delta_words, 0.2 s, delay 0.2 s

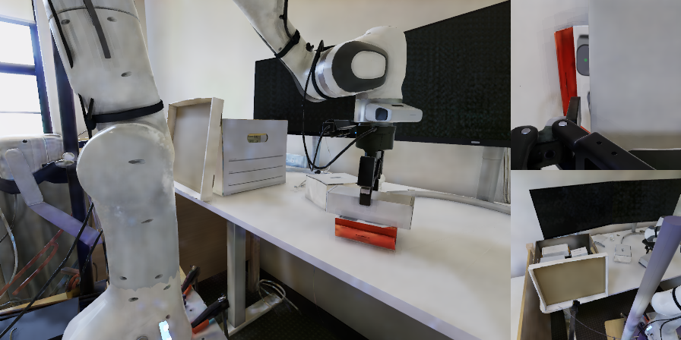R 256 170 533, 0 100 0, 56 0 83, 87. Camera 253, 0 19 98, 100 0 0

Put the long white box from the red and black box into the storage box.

R right 1 down 1 tipaway 0 close 11
